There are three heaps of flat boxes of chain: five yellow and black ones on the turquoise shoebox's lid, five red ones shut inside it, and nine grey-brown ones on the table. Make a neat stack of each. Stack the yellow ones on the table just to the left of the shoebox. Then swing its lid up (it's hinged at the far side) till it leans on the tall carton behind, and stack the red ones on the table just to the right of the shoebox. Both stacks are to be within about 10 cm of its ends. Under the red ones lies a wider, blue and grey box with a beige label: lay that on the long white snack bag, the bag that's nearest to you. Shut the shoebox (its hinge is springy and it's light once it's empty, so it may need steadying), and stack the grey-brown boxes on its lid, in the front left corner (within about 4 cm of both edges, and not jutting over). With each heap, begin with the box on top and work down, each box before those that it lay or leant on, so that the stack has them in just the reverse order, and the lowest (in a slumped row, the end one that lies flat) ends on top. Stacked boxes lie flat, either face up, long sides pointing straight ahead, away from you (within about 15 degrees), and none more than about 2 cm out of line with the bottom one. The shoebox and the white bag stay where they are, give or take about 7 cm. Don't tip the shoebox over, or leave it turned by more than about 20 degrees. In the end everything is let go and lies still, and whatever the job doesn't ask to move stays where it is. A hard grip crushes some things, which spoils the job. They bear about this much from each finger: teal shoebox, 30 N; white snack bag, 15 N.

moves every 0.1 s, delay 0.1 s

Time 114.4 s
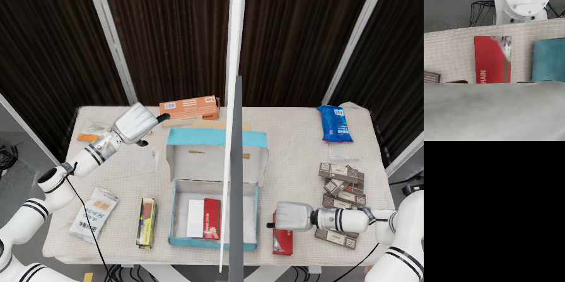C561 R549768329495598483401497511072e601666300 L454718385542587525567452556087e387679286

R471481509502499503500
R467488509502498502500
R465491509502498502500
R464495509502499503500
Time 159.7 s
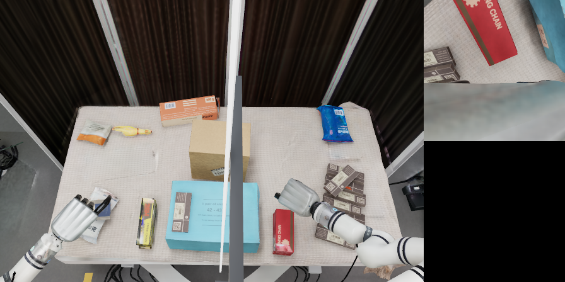C561 R561760346507599508416502554066e612663283 L413744337535576555568439540086e389700251

R533499519502505499500
R532499520502505498500
R531499520502505499500
R531500520502504499500
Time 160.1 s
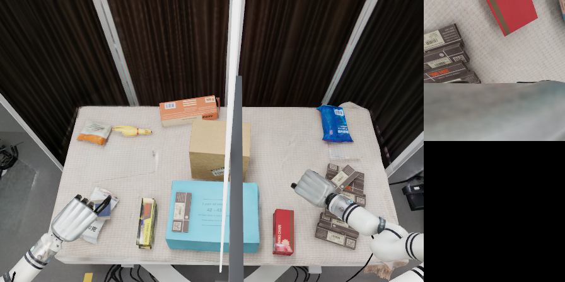C561 R574760353508599508420501561066e612663283 L413744337535576555568439540086e389700251

R530501520502504499500
R529503520501504499500
R529503520501504499500
R529505520502504499500
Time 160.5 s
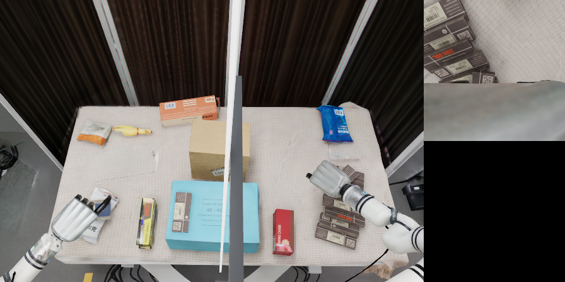C561 R585761360509599509424501565066e612664284 L413744337535576555568439540086e389700251

R528507519502504499500
R527510518501504499500
R526512518501504499500
R515508511
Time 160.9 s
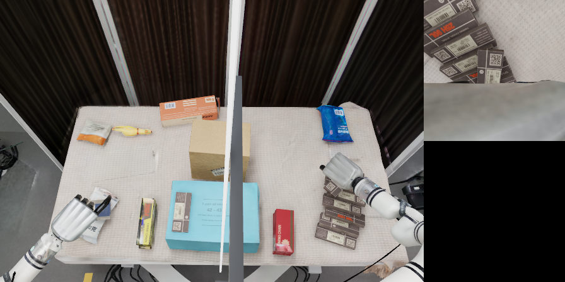C561 R598765368512599510429501571067e611670287 L413744337535576555568439540086e389700251

R511510508501502500500
R511512509501502500500
R513515508500503500500
R507509504
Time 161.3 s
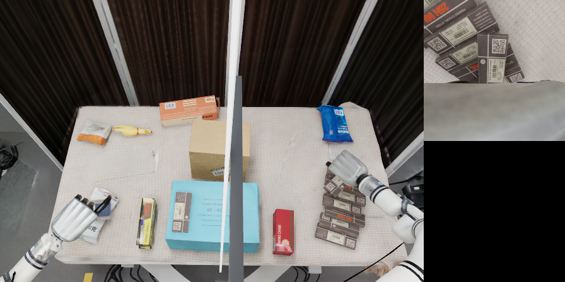C561 R603770372512599511432501573067e610675289 L413744337535576555568439540086e389700251

R503508502501501500500
R502510502
R502511501500502500500
R501508501
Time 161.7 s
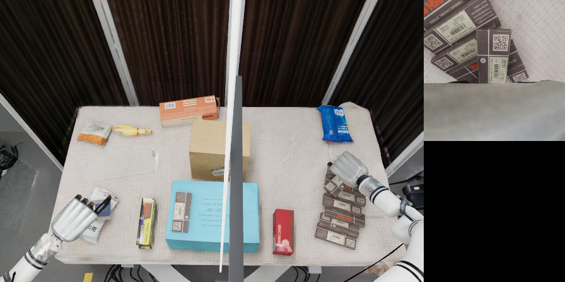C561 R604773372513599511432500574067e610679290 L413744337535576555568439540086e389700251

R502507501
R502508501500501500500
R502508501
R501507501500501501500
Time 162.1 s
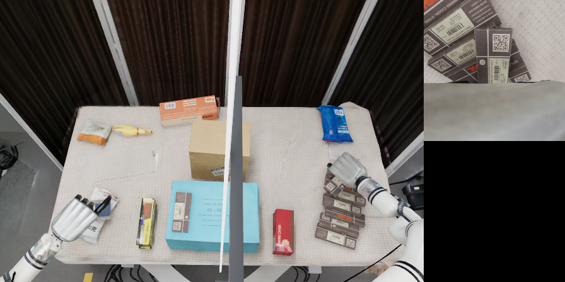C561 R605776373513598511434501575067e609682290 L413744337535576555568439540086e389700251

R501504500
hold
hold
hold
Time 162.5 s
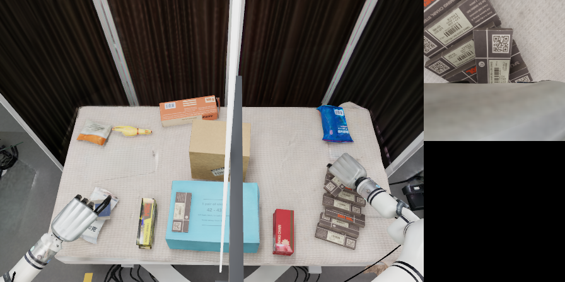C561 R605777373513599511434500575067e609685290 L413744337535576555568439540086e389700251

hold
R500509500
R500518500
R499523498
R499522499500501500500
R499513500500501500460
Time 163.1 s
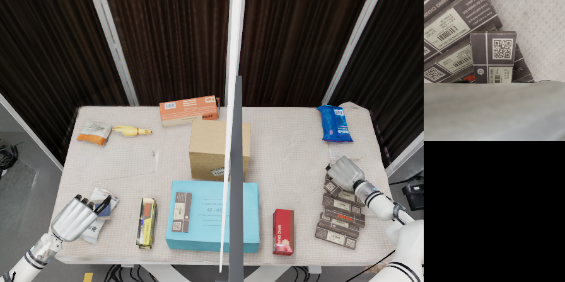C561 R606785373513599511435500576067e607691291 L413744337535576555568439540086e389700251

R499505500500500500460
R501499501501500500481
R500499501501500500487
R500499501500500500487
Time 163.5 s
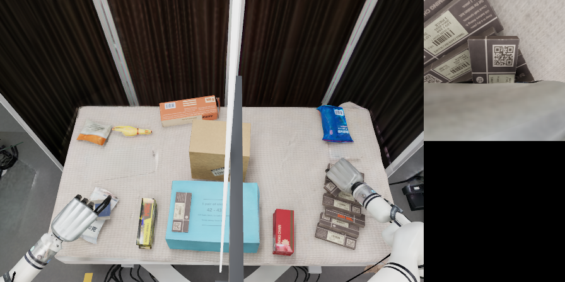C561 R605786373513599511435500576046e606693291 L413744337535576555568439540086e389700251

R500499501500500500487
R500481501500499499490
R500463501500498499490
R496454502501496500490
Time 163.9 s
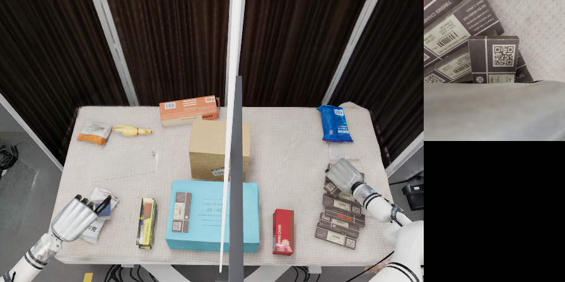C561 R605782372513599510434501575046e607689291 L413744337535576555568439540086e389700251

R491458499501494500490
R480469495500494500490
R473476494501494500490
R468483493500494500490
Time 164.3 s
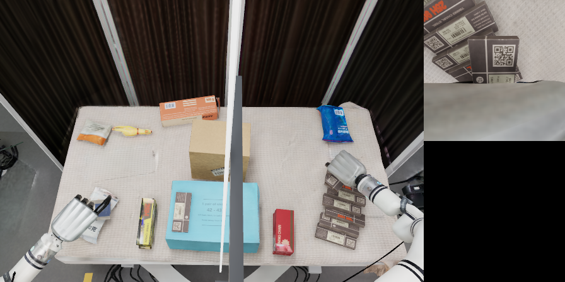C561 R598767371512598512427500569046e610674290 L413744337535576555568439540086e389700251

R468486492500495500490
R466488492500495501490
R465490492500495501490
R466491492500495500490
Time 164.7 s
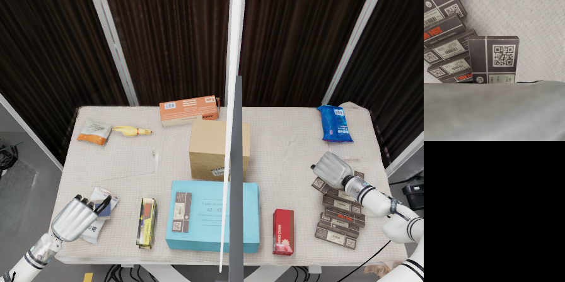C561 R585763368512598514422501563046e610668289 L413744337535576555568439540086e389700251

R465492492500495501490
R465493492500494501490
R464494491500494501490
R464494491500494500490
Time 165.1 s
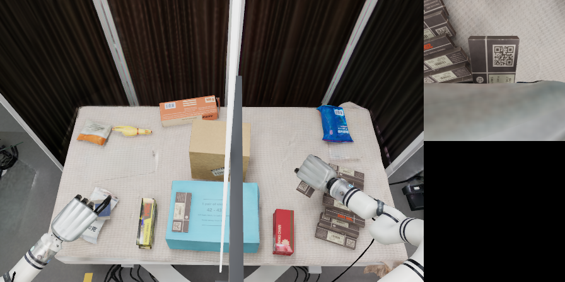C561 R571760364510598515417500556046e610666289 L413744337535576555568439540086e389700251

R464495491499495501490
R464495491499495501490
R463496491500494501490
R467498492500495501490
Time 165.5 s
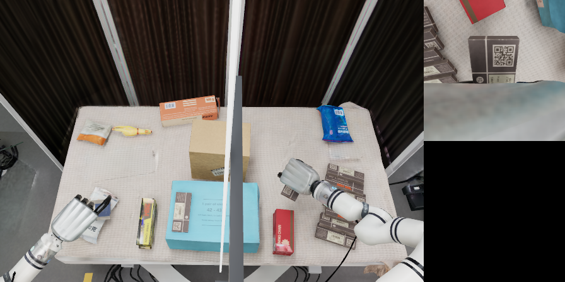C561 R557758361509598515413501550046e609666290 L413744337535576555568439540086e389700251

R467498491499495501490
R465498490499495501490
R462497490500494501490
R462498490499495501490
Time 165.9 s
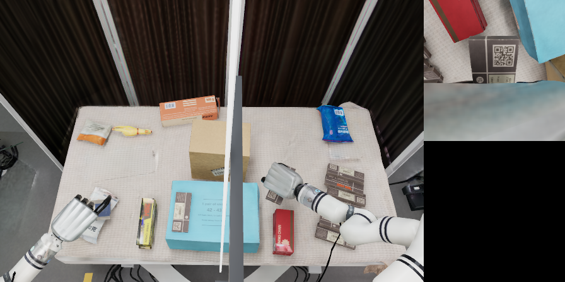C561 R544758358509598516410501544046e606667294 L413744337535576555568439540086e389700251

R462499490499494501490
R462499489499494501490
R463499489499494501490
R462498490499494501490
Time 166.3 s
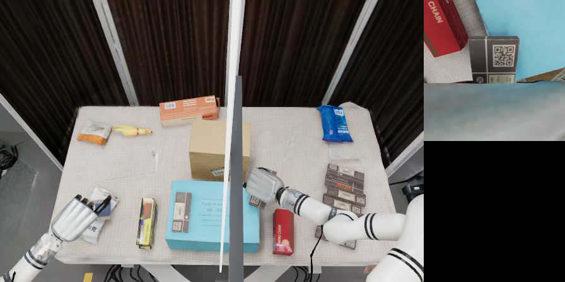C561 R530757354507598516407501536046e602668300 L413744337535576555568439540086e389700251

R475499493500496501490
R474499493500496501490
R470500492500496500490
R462499489500494501490
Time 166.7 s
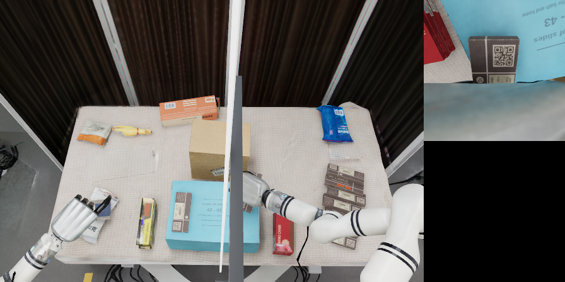C561 R519757352506598517405501531046e595668306 L413744337535576555568439540086e389700251

R463499489500494501490
R463499490500494500490
R462499490500494500490
R463500489500494500490
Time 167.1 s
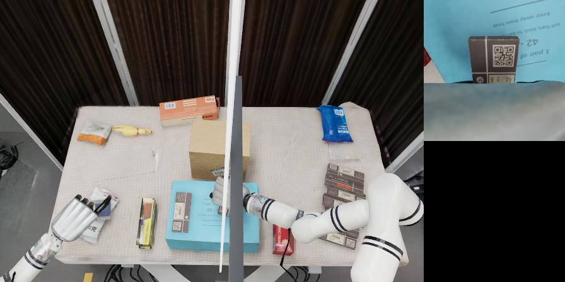C561 R504757348505598517403501523046e585669312 L413744337535576555568439540086e389700251

R464500490500494500490
R463500491500494501490
R463499491500494501490
R463499490500494500490
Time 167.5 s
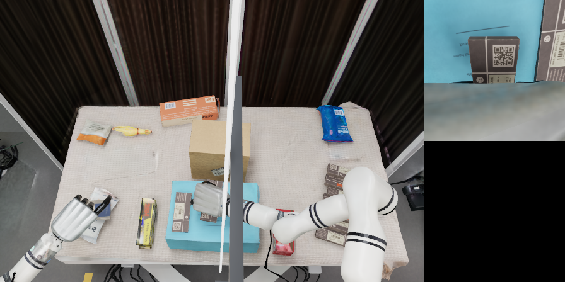C561 R492758345503599517401500516046e575670317 L413744337535576555568439540086e389700251

R463499490500494500490
R465500491500494500490
R470501492500495500490
R476501493500496500490
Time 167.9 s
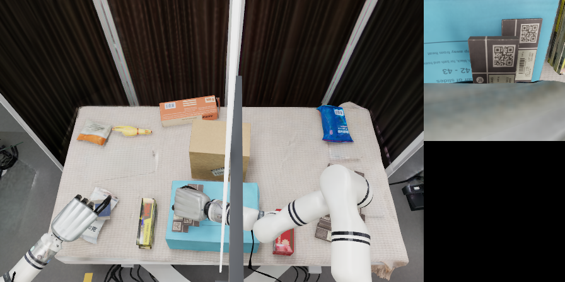C561 R479758342502599517400501509046e564670319 L413744337535576555568439540086e389700251

R483505494500497500490
R488508496500497501490
R491509496
R494506498
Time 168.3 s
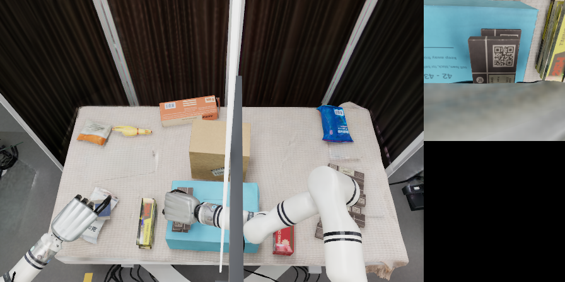C561 R472760340501599517400500504046e559673320 L413744337535576555568439540086e389700251

R497506499
R499506500
R500508500
R500507501
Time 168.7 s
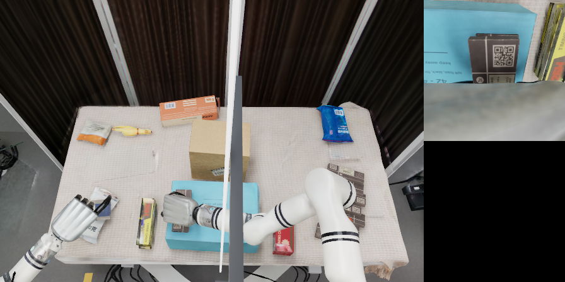C561 R471762339501599517400500504046e558675320 L413744337535576555568439540086e389700251

R500507500
R500505500
R500502500
hold
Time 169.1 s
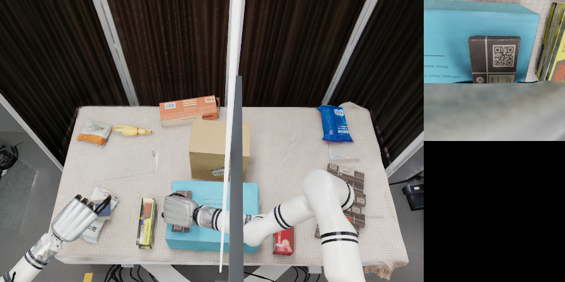C561 R471765340501599517400500504046e558677320 L413744337535576555568439540086e389700251

hold
hold
R499500500500499500524
R499500500500499500524
R500500500500500500515
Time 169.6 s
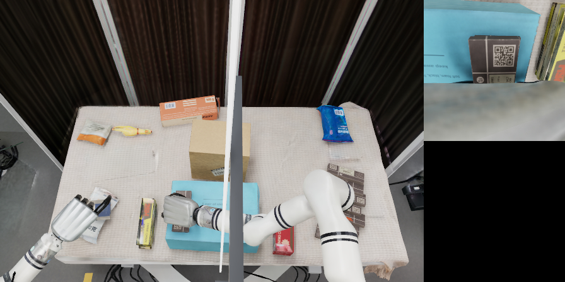C561 R471765340501598517400500503053e559677320 L413744337535576555568439540086e389700251

R501501499500500500505
hold
hold
hold
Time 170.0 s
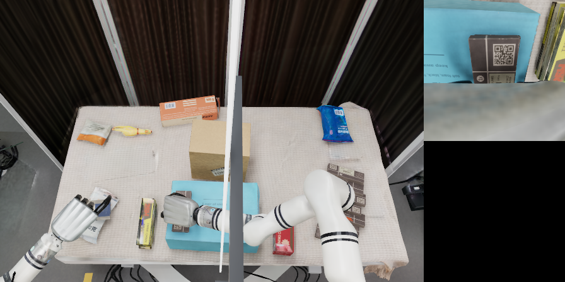C561 R471765340500598517400500504060e559676320 L413744337535576555568439540086e389700251

R502486500499501499510
R504472501499502500510
R515476509500505501507
R527489514499508501500
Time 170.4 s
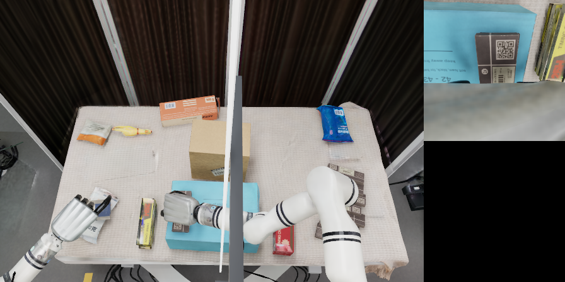C561 R473758340501599516400500506066e561671320 L413744337535576555568439540086e389700251

R535498516497510500500
R535498516498510501500
R535499515498510501500
R535500514498510501500
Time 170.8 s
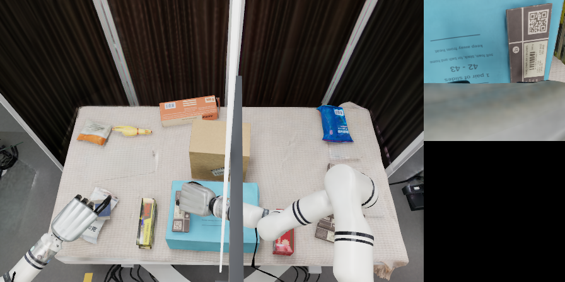C561 R487757345502599512402499519066e570668318 L413744337535576555568439540086e389700251

R535499515498510501500
R535499515498510501500
R535499516498510501500
R535499515498510501500
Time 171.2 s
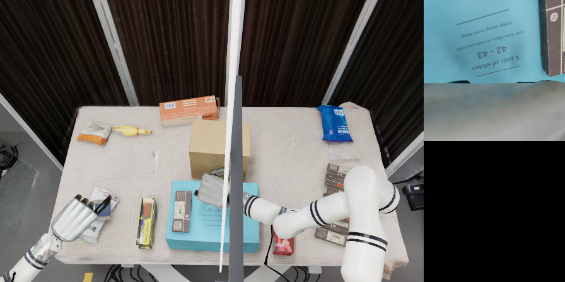C561 R501757351502600509405499533066e579667315 L413744337535576555568439540086e389700251

R535500514498509500500
R535500513498509500500
R535500514498509500500
R535499514497510501500
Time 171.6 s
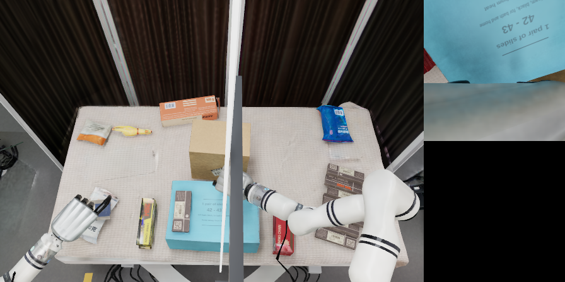C561 R514757356502600505410499544066e586665311 L413744337535576555568439540086e389700251

R536499515498510501500
R536499515498509501500
R536499514498509500500
R536499514498510500500
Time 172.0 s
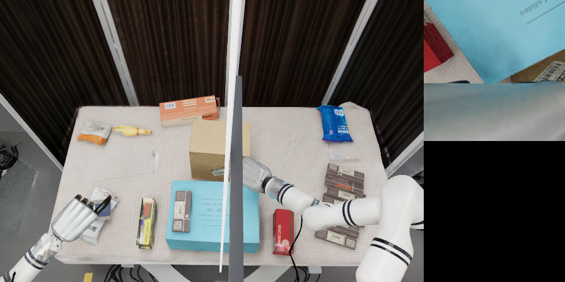C561 R528757361501600501417500556066e593664307 L413744337535576555568439540086e389700251

R535499513498510501500
R536499513498510501500
R536499513498512500500
R536499513497514500500
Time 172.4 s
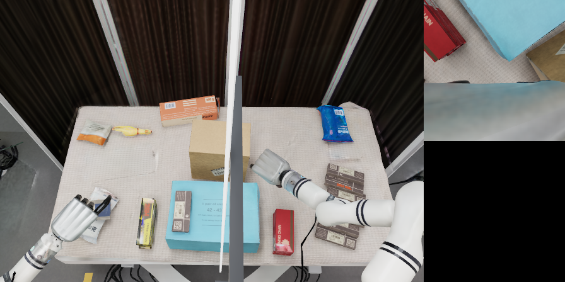C561 R542757366500600498426501568066e597662303 L413744337535576555568439540086e389700251

R535499513496514501500
R535498513497514501500
R536499511497514501500
R536499511497515501500
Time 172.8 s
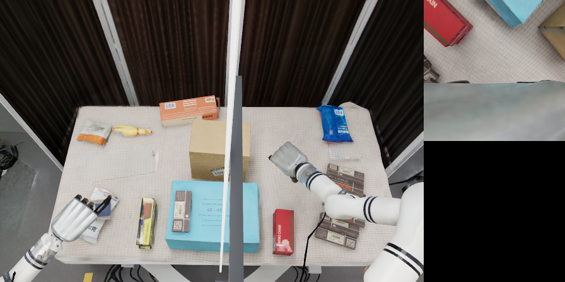C561 R556757370497600493441504581066e598659301 L413744337535576555568439540086e389700251

R537499511497515501500
R536499511496514501500
R536499510496514501500
R535499510497515501500
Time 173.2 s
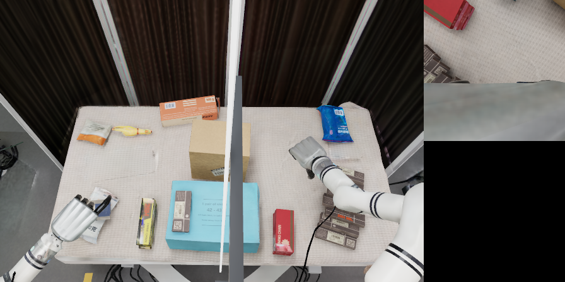C561 R571757374493599488459508591066e598656300 L413744337535576555568439540086e389700251

R535501510497515501500
R535501510496514501500
R534503510496514501500
R533504510497514501500
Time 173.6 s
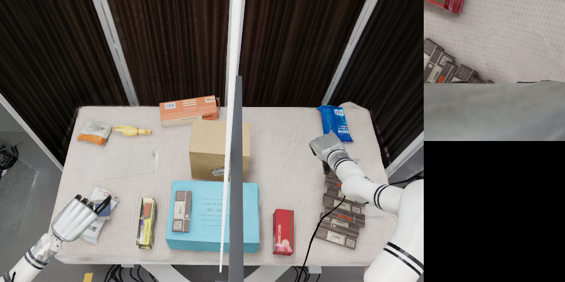C561 R583758377490598485476512596066e596655301 L413744337535576555568439540086e389700251

R533507510497514501500
R533509509496514501500
R531512509496514501500
R530514509496514501500
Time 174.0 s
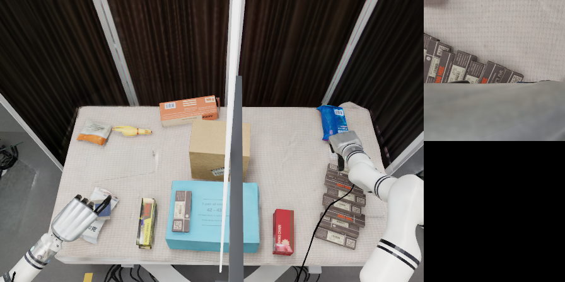C561 R597761380485597483496516599066e592657305 L413744337535576555568439540086e389700251

R528519508496514501500
R526522507496513501500
R513515504497507501500
R509515503498507501500
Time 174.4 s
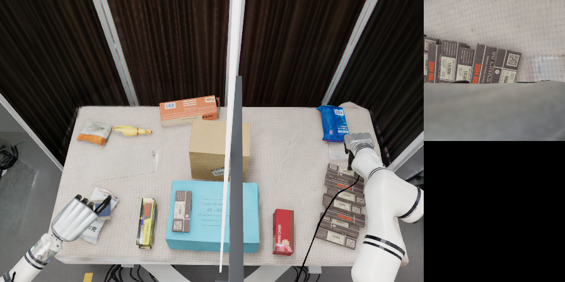C561 R609769383480596481514522596066e585665312 L413744337535576555568439540086e389700251

R509517504498509501500
R509520502497508500500
R503512502498503500500
R501510501499503500500
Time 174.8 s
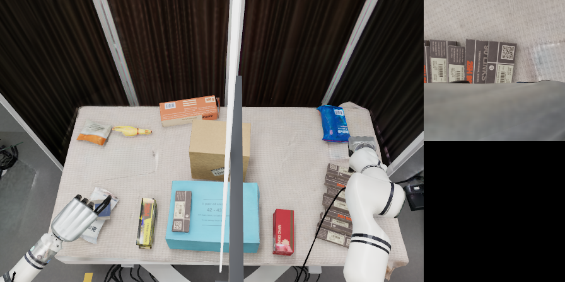C561 R612775384477595481524525594066e579672315 L413744337535576555568439540086e389700251

R502510501499505500500
R501512500499504500500
R500509501499502500500
R500508501499502500500
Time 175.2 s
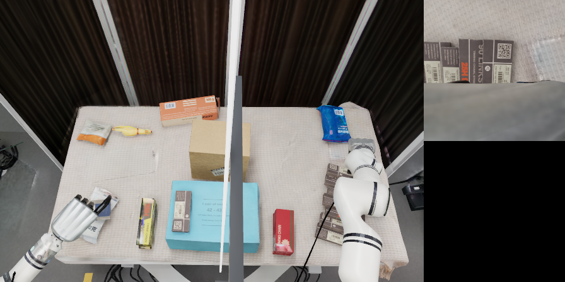C561 R613778385475595482529525592067e576677317 L413744337535576555568439540086e389700251

R501508500499503500500
R500508500
R500507500499502500500
R501505500
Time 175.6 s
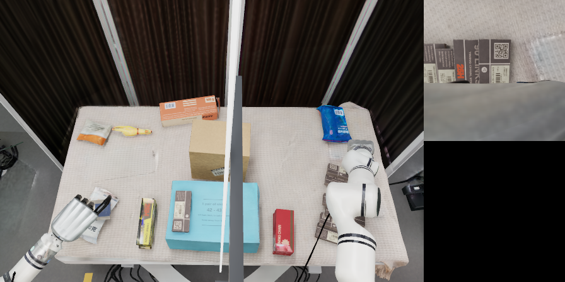C561 R613781385474595482533526591067e573681317 L413744337535576555568439540086e389700251

R501502499
hold
hold
hold
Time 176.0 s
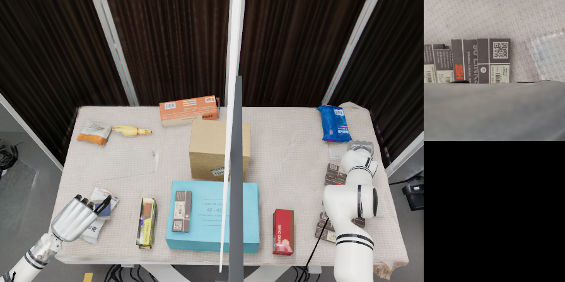C561 R614782385474595481533527590067e572684317 L413744337535576555568439540086e389700251

hold
R499508498
R498517495
R497523493
R497523493
R499513497500500500460
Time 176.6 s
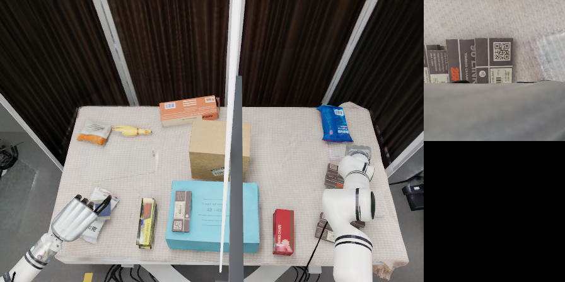C561 R612789383474595481533527590067e572687317 L413744337535576555568439540086e389700251

R500505498500500500460
R501500501500500499481
R501500501500500499486
R499500501500499500486
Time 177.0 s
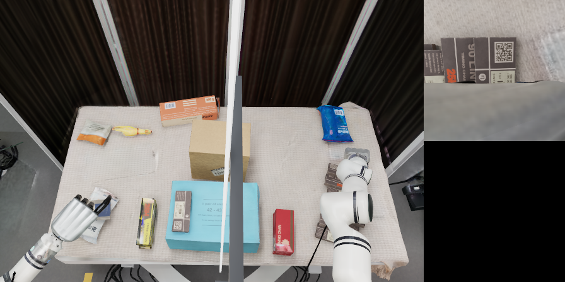C561 R613791382474595481534527590047e572689316 L413744337535576555568439540086e389700251

R499500500500499500486
R501482500
R501464500
R499451507503493501490
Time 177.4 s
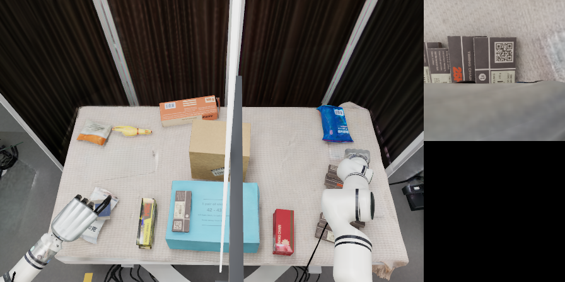C561 R613785381474594479533529590047e576682316 L413744337535576555568439540086e389700251

R499452506504485502490
R493456503505484504490
R489457502505483503490
R479463499505482503490
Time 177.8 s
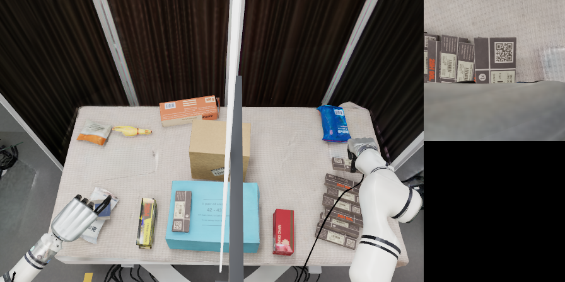C561 R610768381478595477510526596047e589665309 L413744337535576555568439540087e389700251

R474467496504481503490
R469475494503481503490
R468479494504482503490
R477488495503488502490
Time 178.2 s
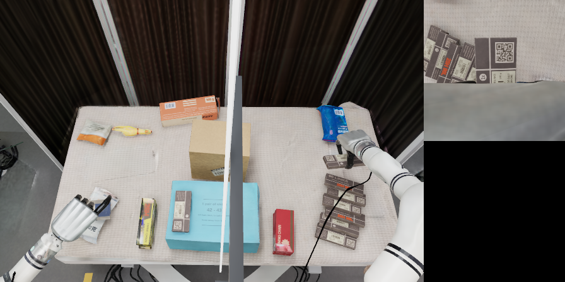C561 R598758379481595476483521596047e600659299 L413744337535576555568439540087e389700251

R477490495502488502490
R471490494503485501490
R475493495502488502490
R475494495502488501490
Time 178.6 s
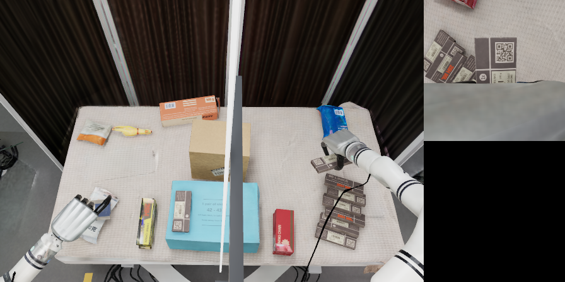C561 R588755376483595475466518592047e605660294 L413744337535576555568439540087e389700251

R471494494503484501490
R473496494502487502490
R474497494502488502490
R469497494503484501490
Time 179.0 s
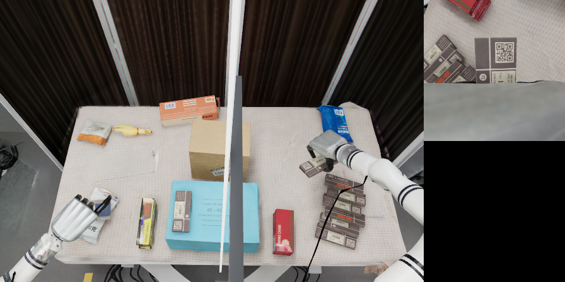C561 R578754374487596476449515585047e607663291 L413744337535576555568439540087e389700251

R472498494501487502490
R474499494501488502490
R470498494503485502490
R473499494502487502490
